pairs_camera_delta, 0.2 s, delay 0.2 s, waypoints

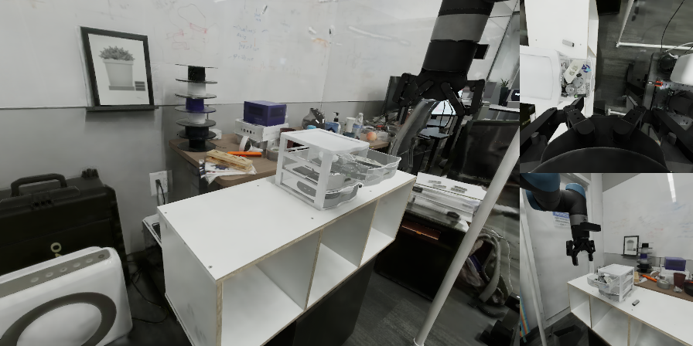R 343 -98 524, -5 90 43, 70 34 -63, 85. Camera 653, 8 -92 -39

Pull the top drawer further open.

position x=-23 y=+8 z=+79 rotation rx=-0.5 ry=+20.6 rz=+9.3
